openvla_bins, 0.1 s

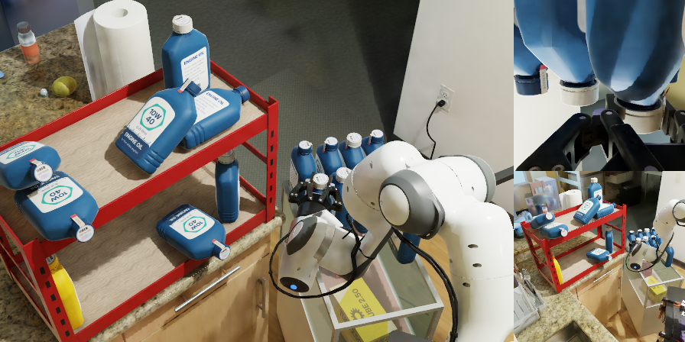R 167 20 1704, 24 -69 68, -97 -18 17, 41. Camera 1315, 0 -70 -72

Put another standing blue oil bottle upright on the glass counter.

128 128 128 128 128 128 3
